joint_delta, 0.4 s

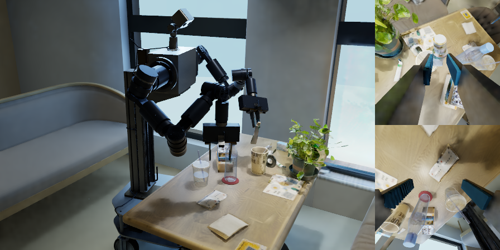R joints 150 -65 40 104 67 -120 -45, 434 -369 210, -1 0 -100, -94 -33 1, 83. L joints -132 -99 152 -93 -30 77 -29, 541 -23 258, 27 -59 -76, -74 -63 23, 23. Torso joints 557. Base. Camera 771 -1795 899, -31 89 -34, 95 33 0

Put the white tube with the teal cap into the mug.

R500500500500500500500501 L459429478671474437768495 B500500499
